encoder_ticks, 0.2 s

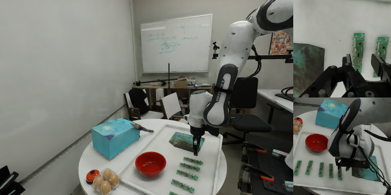R joints 7 25 -2 -146 4 171 -3, 433 29 74, -1 0 -100, -9 100 0, 41. Camera 302 740 590, 50 -82 -27, -86 -51 -5
2128,2328,2022,385,2099,3991,2009,41

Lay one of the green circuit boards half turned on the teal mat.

2131,2334,2026,392,2109,3998,2015,40
